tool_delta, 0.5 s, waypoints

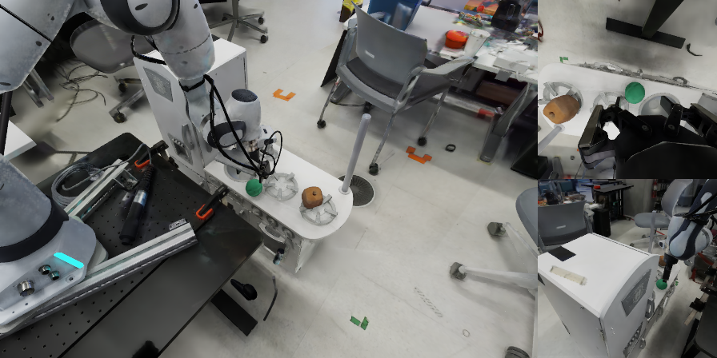R -63 798 644, 0 100 -1, -90 0 44, 87. Camera 900, 0 78 62, 100 0 0

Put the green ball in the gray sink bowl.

R488494574499498500500
